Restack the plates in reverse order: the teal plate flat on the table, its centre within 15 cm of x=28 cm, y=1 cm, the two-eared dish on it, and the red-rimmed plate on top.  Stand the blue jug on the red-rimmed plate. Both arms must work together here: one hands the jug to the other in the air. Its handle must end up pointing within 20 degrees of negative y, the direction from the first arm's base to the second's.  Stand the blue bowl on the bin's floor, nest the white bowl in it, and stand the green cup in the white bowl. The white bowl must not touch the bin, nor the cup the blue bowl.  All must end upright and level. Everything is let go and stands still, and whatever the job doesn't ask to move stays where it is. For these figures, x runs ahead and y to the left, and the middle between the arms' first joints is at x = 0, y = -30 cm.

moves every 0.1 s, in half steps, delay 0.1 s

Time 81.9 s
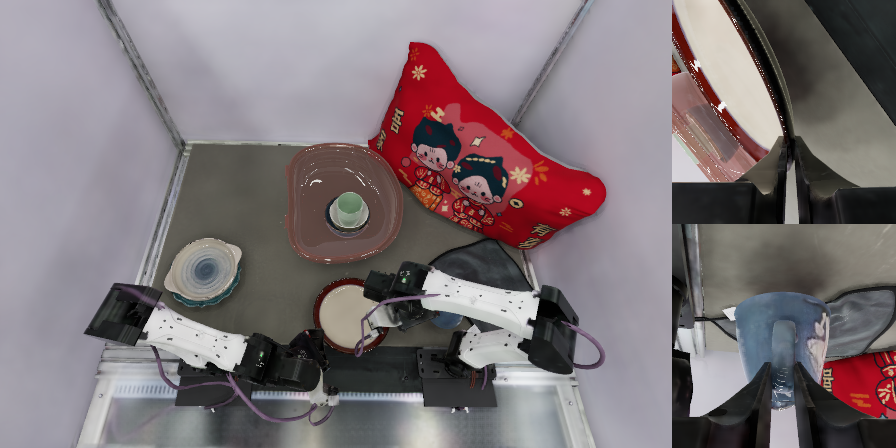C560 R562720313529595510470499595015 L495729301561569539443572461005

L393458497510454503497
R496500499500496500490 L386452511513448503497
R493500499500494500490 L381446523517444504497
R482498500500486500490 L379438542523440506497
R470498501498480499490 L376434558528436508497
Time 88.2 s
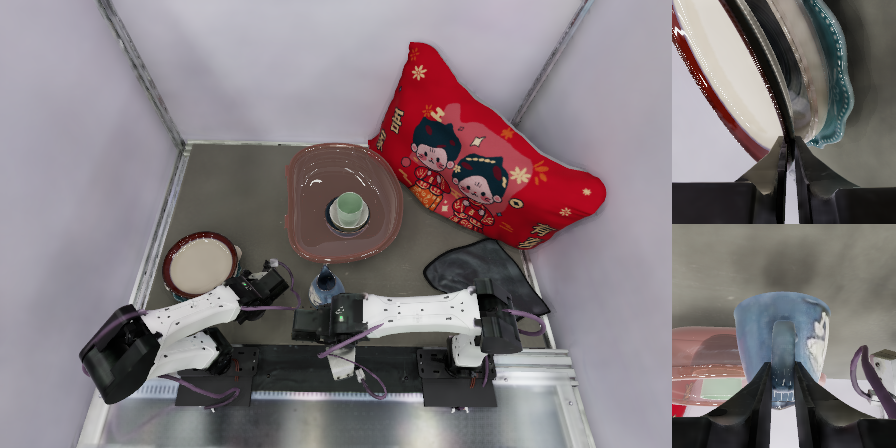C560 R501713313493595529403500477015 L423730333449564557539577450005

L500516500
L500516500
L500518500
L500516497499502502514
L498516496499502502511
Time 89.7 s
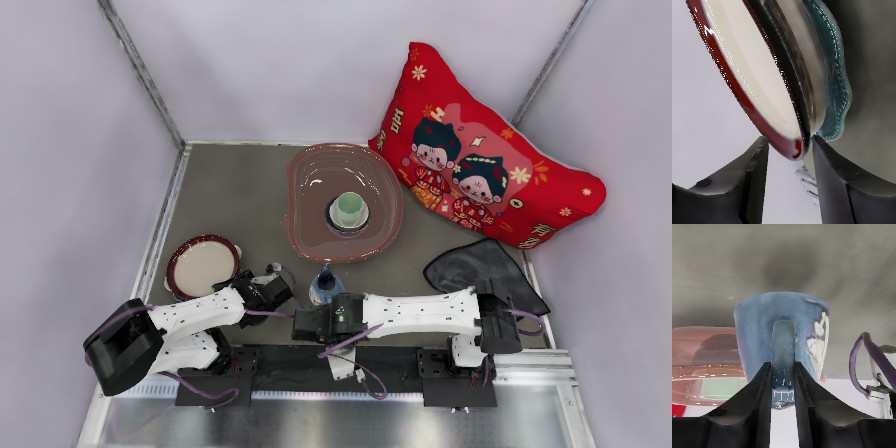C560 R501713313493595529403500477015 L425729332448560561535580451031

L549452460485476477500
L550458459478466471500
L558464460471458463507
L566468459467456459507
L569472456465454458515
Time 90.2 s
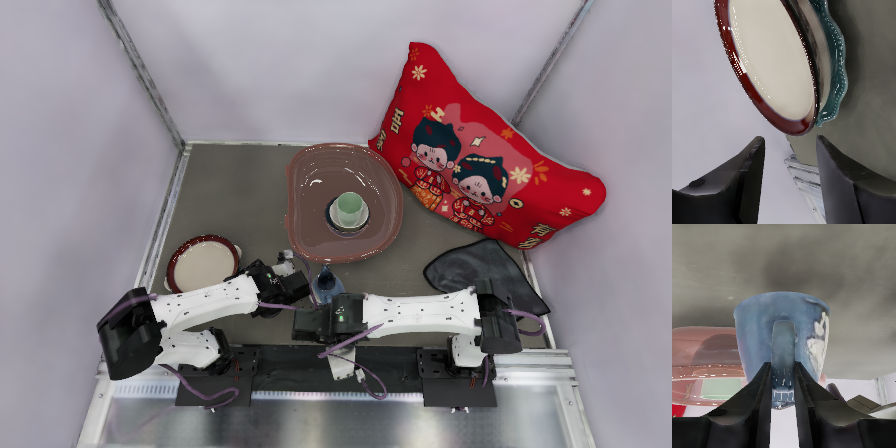C560 R501713313493595529403500477015 L437717332451565559548576456038

L570474454464454456511
L571474453462452458518
L574472452462452458511
L577470452462452458518
L577468449464454456511
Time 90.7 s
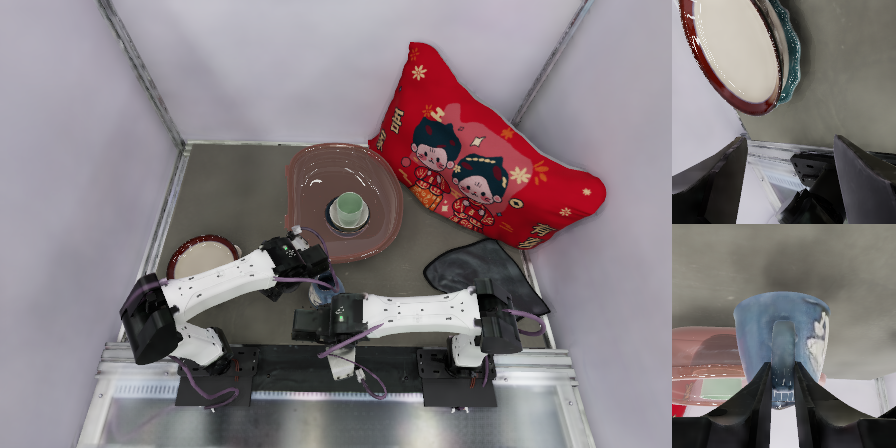C560 R501713313493595529403500477015 L451709332457579543572560464061

L578466448464454456518
L579464449464452456511
L584464450464452456514
L587466453462452455508
L590470452462452455506
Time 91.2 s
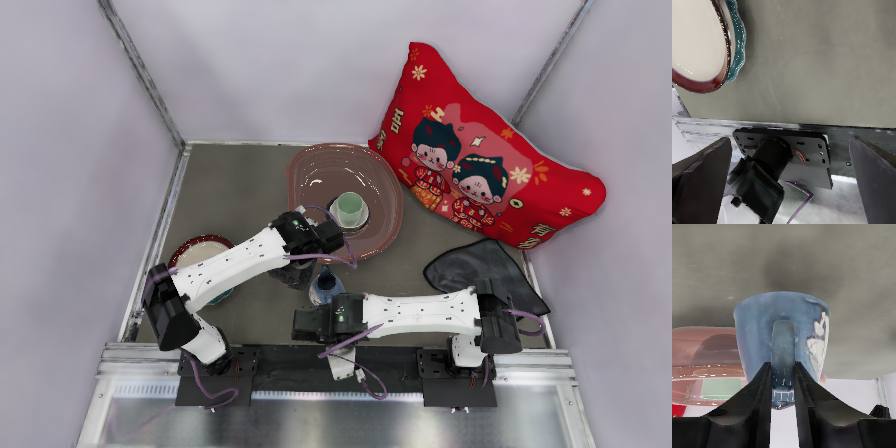C560 R501713313493595529403500477015 L465702331468590529589539478084

L594474454464452456500
L599480457464452459500
L600484459465454460500
L577488461467464467500
L570490460468468470500
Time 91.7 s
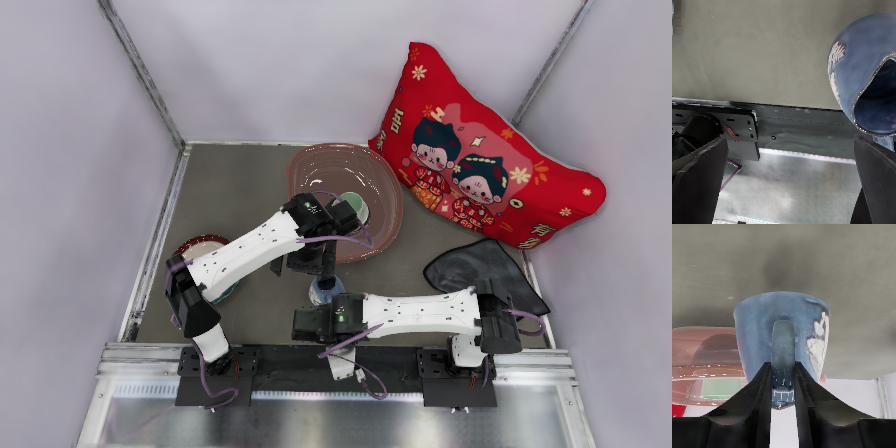C560 R501713313493595529403500477015 L481699330481597517598519497087

L565490460468470473500
L566490464469472474500
L559492464471476478500
L549498463473480480500
L544500464474484481500
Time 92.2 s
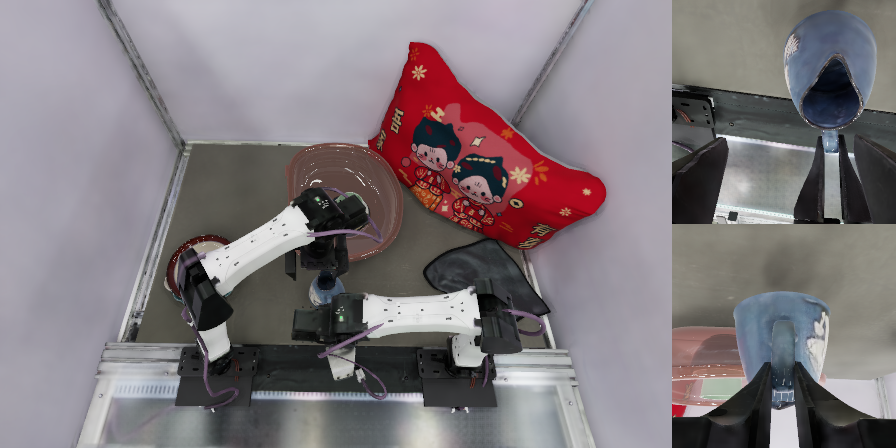C560 R501713313493595529403500477015 L489699329487599510599512510087

L540502465476486482500
L538504467476488482500
L537504468477490484500
L533508470477492484500
L529514469479494485500
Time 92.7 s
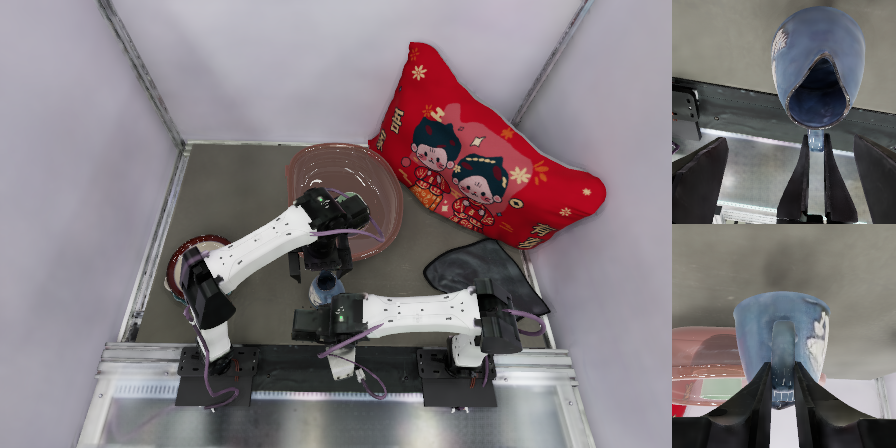C560 R501713313493595529403500477015 L491700329489599508598509516087

L526514469478494486500
L523510467478496486500
L524502468478496486500
L523500467478496486500
L521500466478496486500
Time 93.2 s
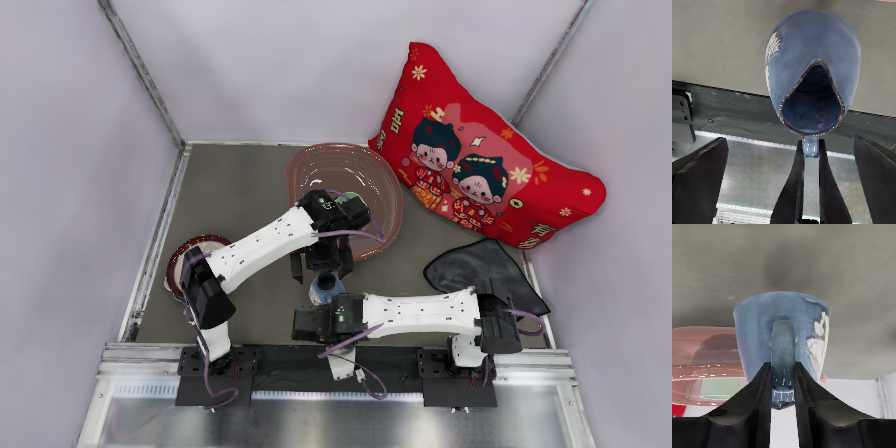C560 R501713313493595529403500477015 L492702329490599508598509516087

L521500466479496488500
L520500467481496489500
L518498473482498490500
L514498478486498491500
L510498482490500494500
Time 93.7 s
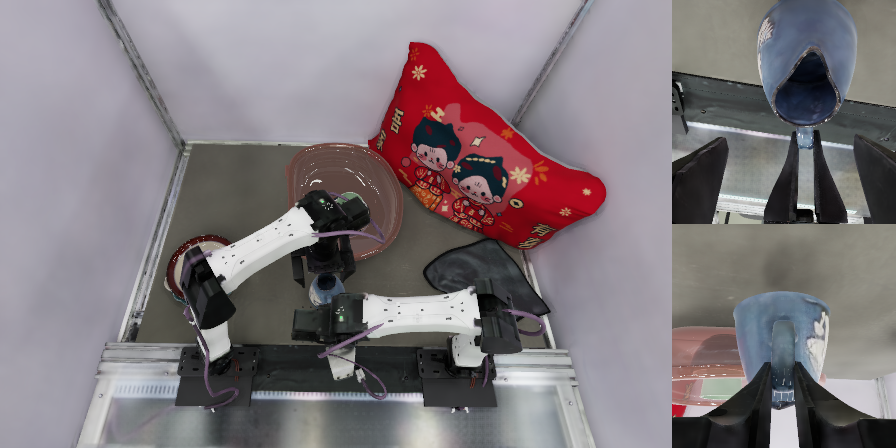C560 R501713313493595529403500477015 L494702327493600502598506517087

L506498487493500496500
L502498494
hold
hold
hold
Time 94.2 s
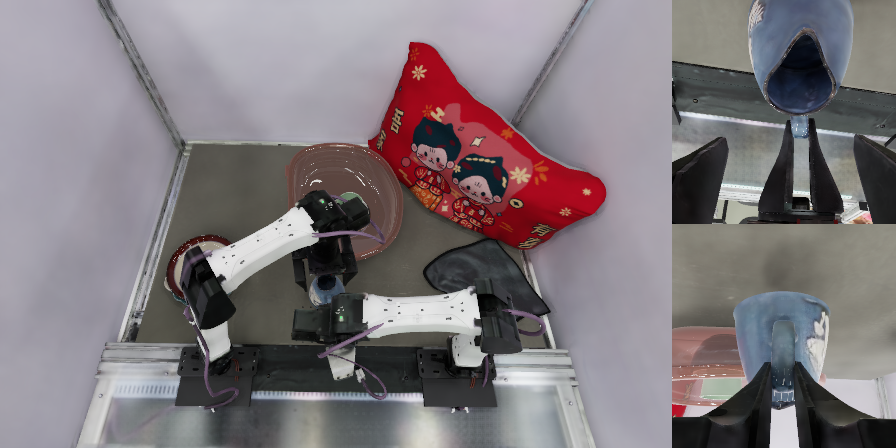C560 R501713313493595529403500477015 L495702325496600498598504518087

hold
L499506504
L502512507501502498500
L505530512500502497500
L507542516500502494500
L507536516501502493500
L507530519502502491500
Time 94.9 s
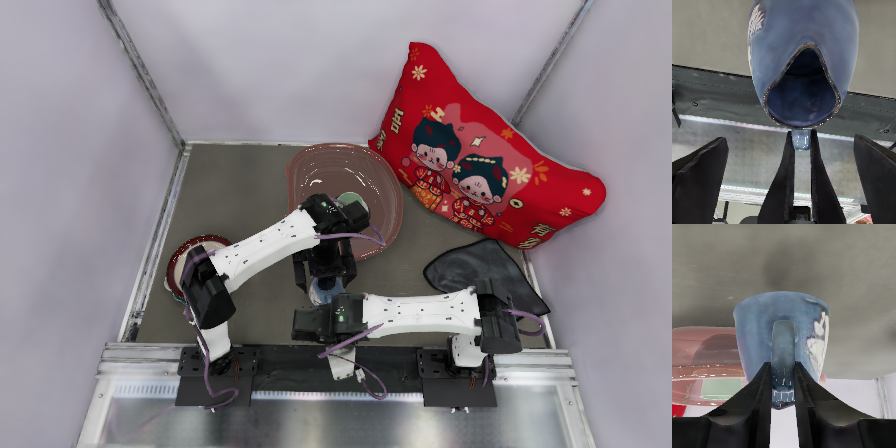C560 R501713313493595529403500477015 L495705324495600497598506518087

L509524518505502491500
L508522515504502493500
L507520514504502493500
L505510512504502493500
L503510513505502494500
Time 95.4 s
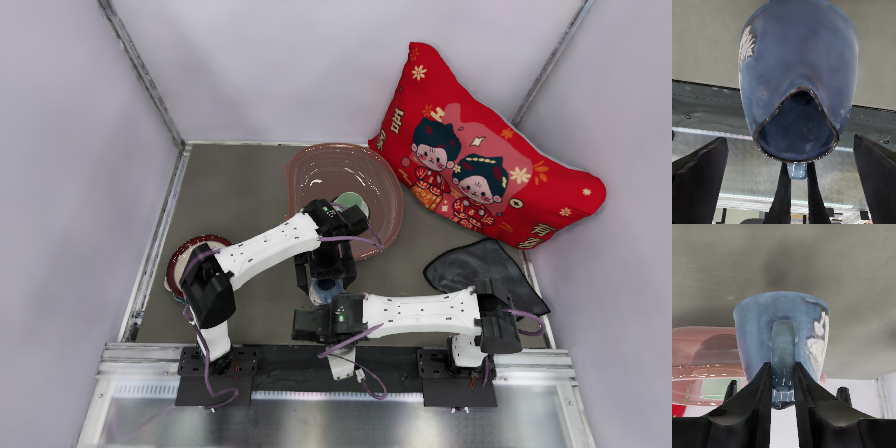C560 R501713313493595529403500477015 L495712325496600497598505517087

L501510511504502495500
L501512511504502495500
L502508510
L502504510502500494500
L501500508
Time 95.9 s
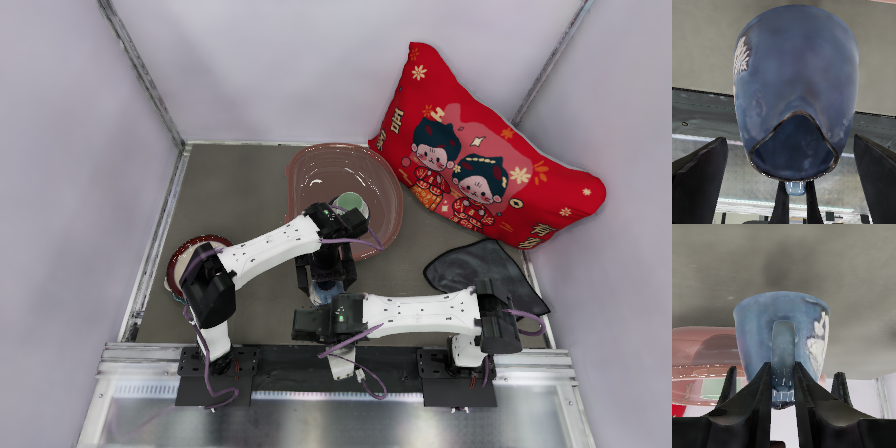C560 R501713313493595529403500477015 L496715326496600497598504517087

L499498510504500495491
L498498509503500497491
L498496509504500495493
L498496509
L499494507
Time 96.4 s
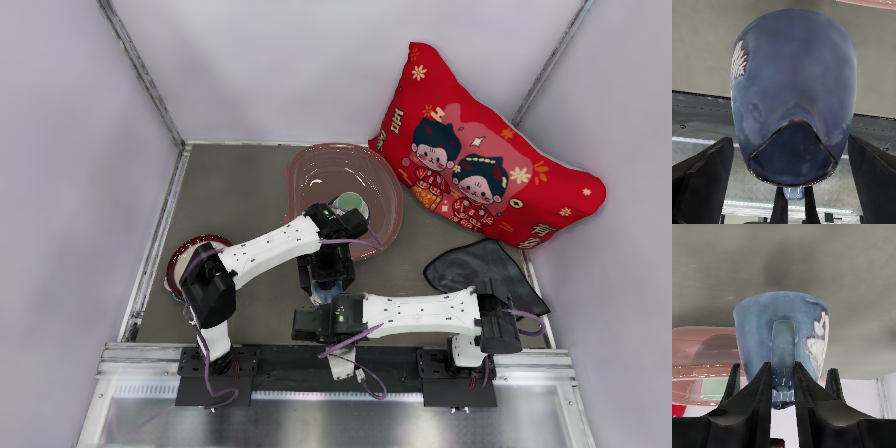C560 R501713313493595529403500477015 L496716326497600497598504518079

L500492506
L500490503503502497460
L500490500503502497460
L498492499501502498460
L498494499500502500460
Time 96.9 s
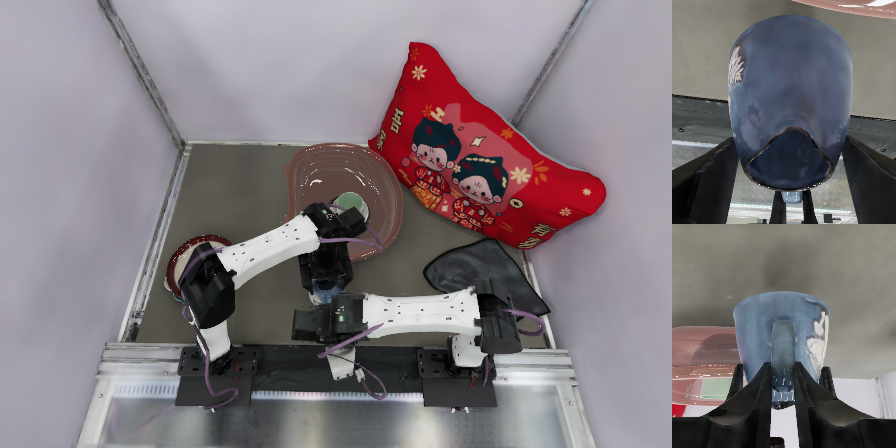C560 R501713313493595529403500477015 L496716327498600498598502518071

L498494499500502500460
L498494499
L498494499
L500496500
L500496500
L501496498
L501496498
L501496498
L500496500
L500496500
L500496500
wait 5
R503502497
R503502497
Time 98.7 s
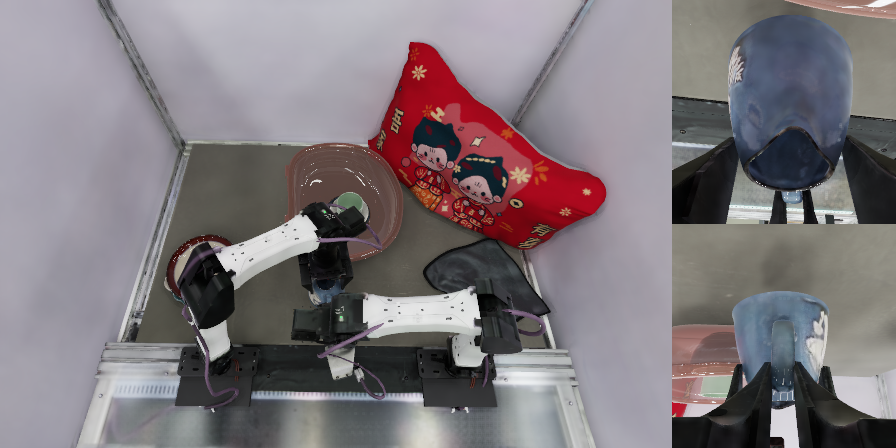C560 R501713313492595530403499478015 L496715327499600498599502517071

R503504497
R503504497
R503504497
R503504497
R503504497
R503502497
R503502497
R504502498
R504502498498498499530
R504502498498498499530
R504502498498498499527
L504504501
L507508504
L507510504
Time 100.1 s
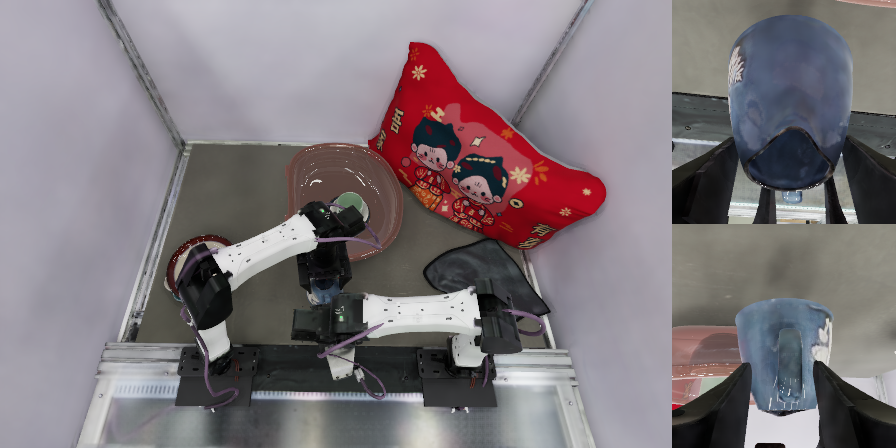C560 R501713313492595529403499477044 L495714327498600498599502516071

L507510504
R504490498 L507510504
R502478494 L506510502
R505452488 L506508502
R504428483500502503500 L504508501
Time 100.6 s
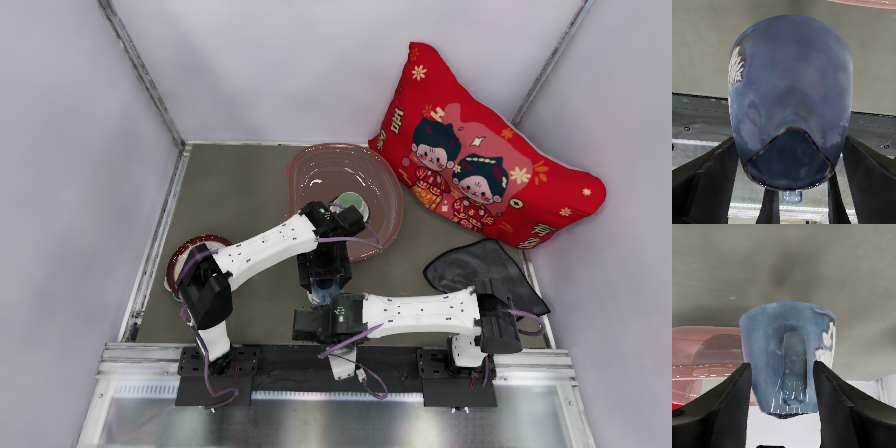C560 R502713313495595529403502477044 L495714327499600499599502516071

R513418490502510507500 L492508501499494502490
R530424502501518508500 L479506500499490502490
R559448523502528507500 L452504501499478502490
R573462538502536507500 L425498502497468503490
R578472547504540508500 L403486507499460502490
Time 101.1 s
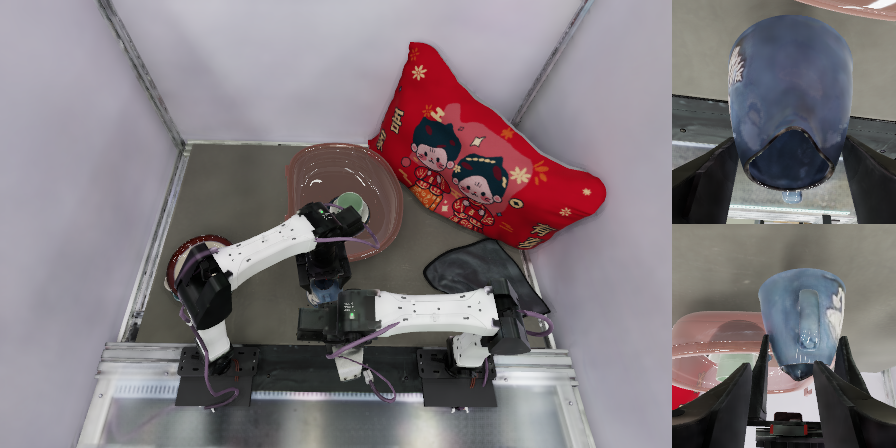C560 R506703312494595529402500481044 L493716327498600498598502521071

R587484555505544507500 L399476509501458498490
R587490555506542505500 L396480509500458500490
R583490557506542505500 L397486508497458503490
R580488557508542506500 L397490508496458505490
R579488558509542505500 L397492508495460506490
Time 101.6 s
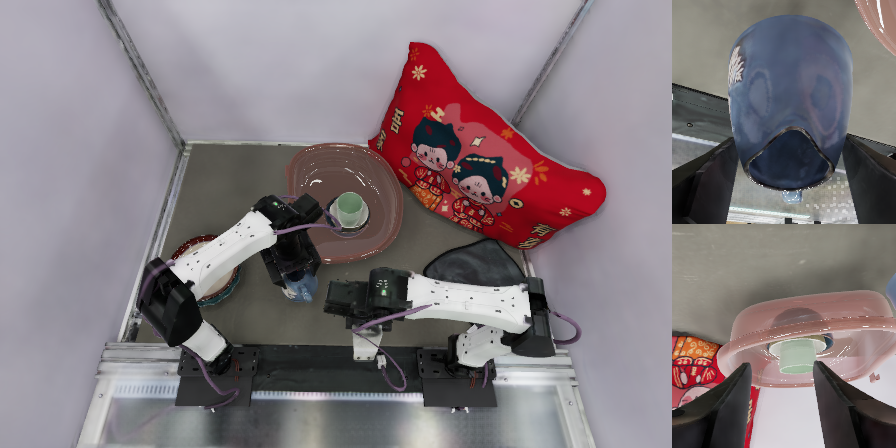C560 R522700321498595530400496505044 L476712332501600501588499547071

R580488557509542505500 L395494506493460505490
R582488558510542503500 L397494505493460505490
R583488557510542503500 L398498503493460505490
R583488557510542503500 L399498502492462504490
R581488555510542503500 L401500500492464504490
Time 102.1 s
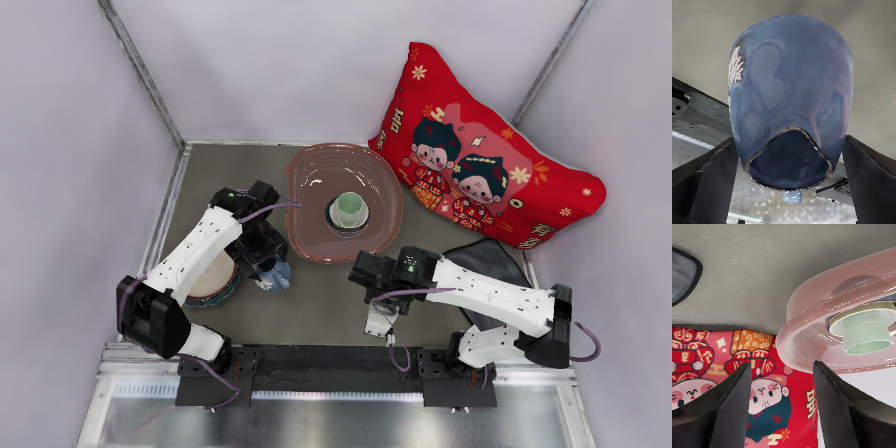C560 R537699331502595532405492529044 L459709337501600501571499571071

R581488555510542503500 L401502500492464504490
R581490555510540503500 L403504497492466504490
R581490555510538503500 L405504496493466502490
R579488556513536503500 L406504497492468501490
R573488559513536503500 L408506498492468501490
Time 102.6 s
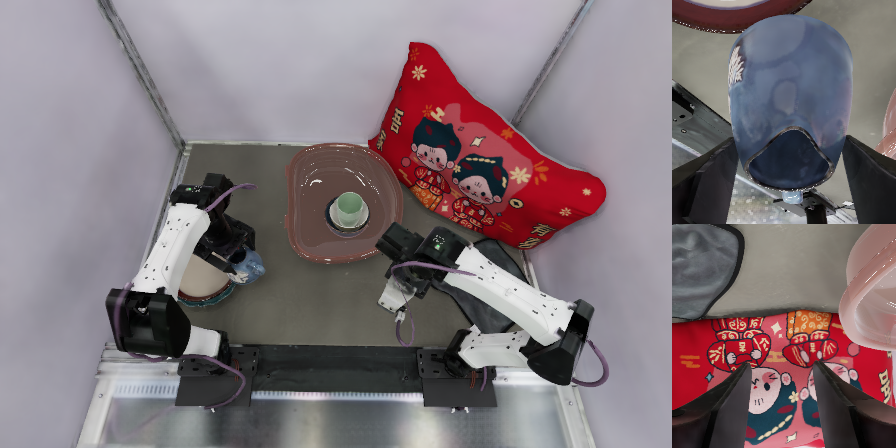C560 R555697340509594533417489554044 L440709342500600501547499588071

R572488560513534503500 L409506499492468501490
R571488565513534503500 L412508505493468499490
R570486566515534504500 L413510510493466499490
R567486567515534507500 L412508518494466500490
R561484567515532507500 L422512518497472500490
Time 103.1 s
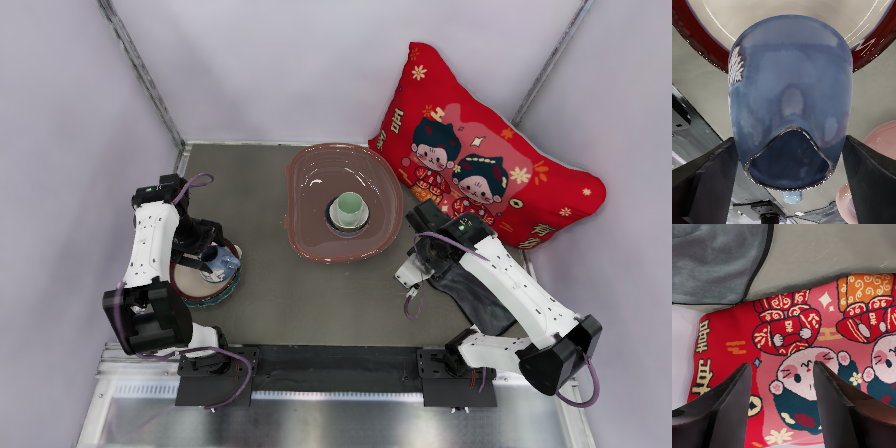C560 R571697348517593532433487573044 L423710343500600498522502597071

R551484567515528507500 L435516518498478499490
R534484560513520506500 L453518513500484500490
R517482554513512506500 L471526510500492500490
R507482545513508506500 L484530507
R502482541513506506500 L490536502
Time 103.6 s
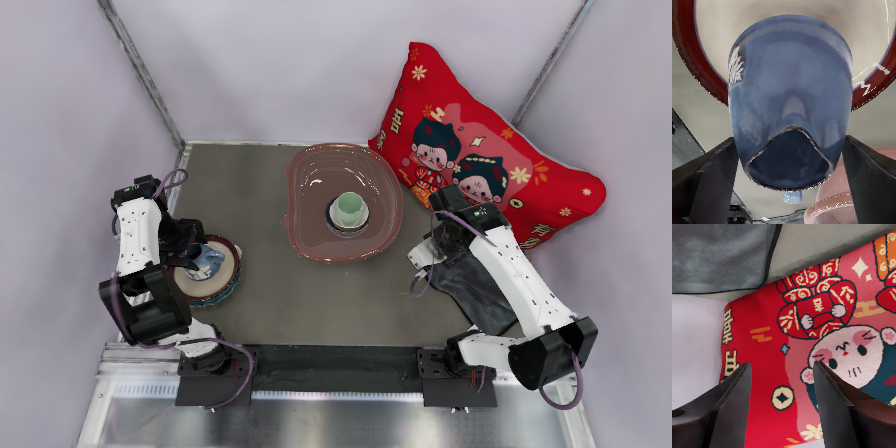C560 R582697353521593531447485583044 L413713346500600498508502600071

R502484538512506505500 L493542496
R500484537512504505500 L494542492494500498490
R499484536512504505500 L495534493494500498490
R494484535512502505500 L496532492
R493484533510502503500 L498532490
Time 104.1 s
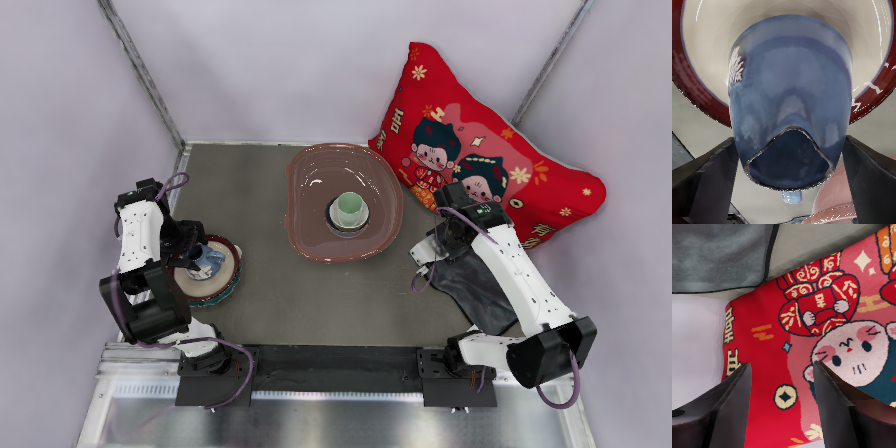C560 R584697354521593531449483584044 L412717347500600499507501600071

R493484533510502503500 L497534487494500498490
R494484532510502503500 L497532487494500498490
R495486527510502503500 L498526490494500498490
R497492516507502501500 L498520490
R498494509 L498518490494500498490
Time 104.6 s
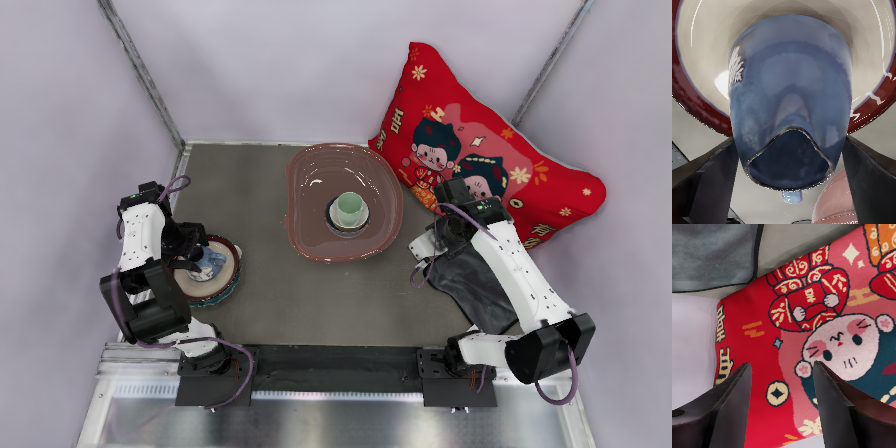C560 R583695358520592534449480584044 L412720348500600500507501600071

L497518487494500498490
L499518486494500498490
L500516487494500498490
L501508490
hold
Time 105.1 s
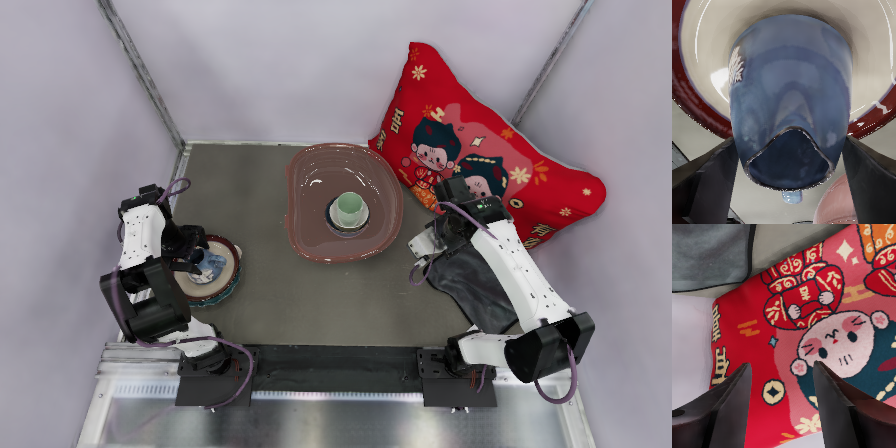C560 R583695359520591536450479584044 L412722346500600498507502600071

hold
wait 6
L500500500
L500502500
L500504500
L500504500
